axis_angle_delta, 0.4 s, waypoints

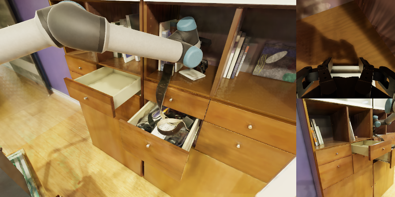R 973 -286 376, 52 -14 -84, -26 -97 0, 54. Camera 205 -594 708, 61 55 -57, 68 -73 1

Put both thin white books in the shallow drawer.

position: -0.9 -0.3 -0.1; rotation: 0.17 0.79 0.59 1.6; gripper: 5.4
